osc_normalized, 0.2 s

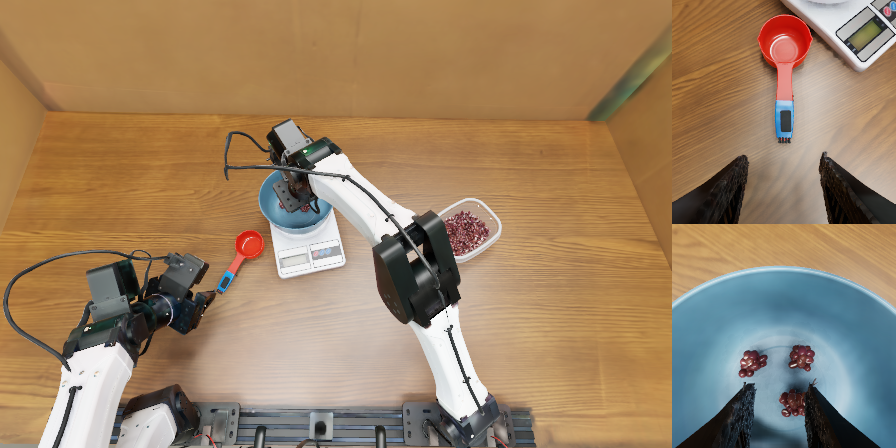R 448 65 89, 30 22 -93, 57 -82 0, 30. L 231 242 86, 55 -31 -77, -48 -88 0, 51. Camera 13 -18 799, 46 -1 -89, 0 -100 1

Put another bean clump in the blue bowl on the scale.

[0.002, 0.001, 0.311, 0.048, -0.078, -0.007, 0.36, 0.000, 0.000, 0.000, 0.000, 0.000, 0.000, -0.06]
